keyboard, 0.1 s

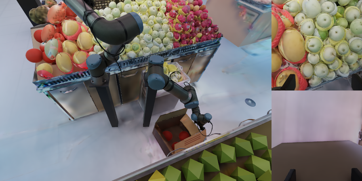R 770 1548 578, 3 100 1, 47 0 -88, 87. L -381 422 1107, -1 88 47, 100 0 3, 88. Camera 1891, 0 80 59, 100 0 0

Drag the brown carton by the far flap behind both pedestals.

R> a3 s2
